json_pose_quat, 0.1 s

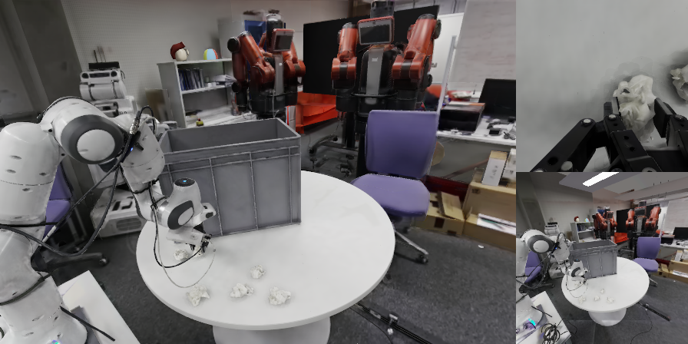R 502 59 28, 8 14 -99, -50 86 8, 36. Camera 63 -768 745, 64 65 -40, 69 -72 -7
{"arm": {"position": [0.502, 0.059, 0.028], "rotation": [0.057, -0.258, 0.963, 0.058], "gripper": 0.036}}

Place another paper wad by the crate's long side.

{"arm": {"position": [0.514, 0.062, 0.018], "rotation": [0.068, -0.251, 0.964, 0.057], "gripper": 0.000}}
